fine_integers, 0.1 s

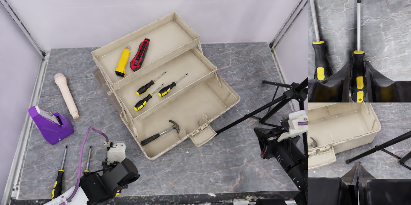R 229 -265 246, 92 22 -31, 23 -97 0, 0. L 149 172 21, 51 -3 -86, -7 -100 0, 19. Camera 28 37 842, 45 0 -89, -3 -100 -1
22910,-26465,24580,-24220,-2905,-17548,0,14925,17163,2132,30116,-990,8204,1907

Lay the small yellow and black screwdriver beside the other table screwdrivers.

22908,-26450,24574,-24222,-2915,-17544,0,16114,16425,2396,29569,-313,9090,3196
